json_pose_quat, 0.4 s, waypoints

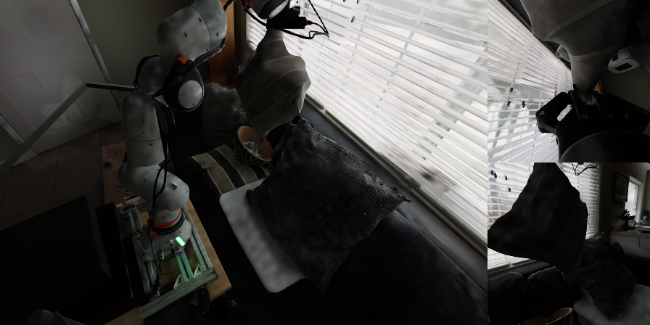R 680 326 962, 42 64 -64, -84 55 -1, 26. Camera 38 -546 1257, 33 60 -73, 88 -48 0
{"arm": {"position": [0.680, 0.326, 0.962], "rotation": [0.373, -0.434, 0.796, 0.197], "gripper": 0.026}}

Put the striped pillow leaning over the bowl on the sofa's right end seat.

{"arm": {"position": [0.615, 0.162, 1.019], "rotation": [0.369, -0.417, 0.817, 0.150], "gripper": 0.000}}
